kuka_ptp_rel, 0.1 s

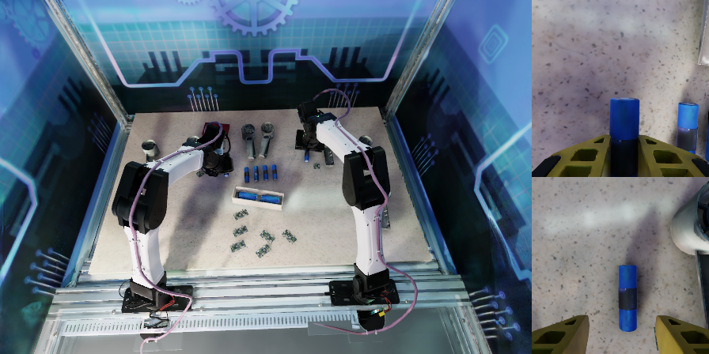R joints 16 128 107 -46 9 23, 513 -188 71, 41 -5 -91, -15 -99 -2, 45. L joints -22 116 81 -29 4 -30, 437 121 48, 38 -21 -90, 6 -96 26, 18. Camera -147 -8 901, 54 -2 -84, -3 -100 0

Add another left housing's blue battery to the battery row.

R: PTP_REL {A1 0.01, A2 0.09, A3 0.24, A4 -0.11, A5 0.02, A6 -0.03}
R: GRIP(45.6)
L: PTP_REL {A1 -0.78, A2 0.62, A3 -0.76, A4 0.69, A5 -0.24, A6 -0.27}
L: GRIP(10.1)
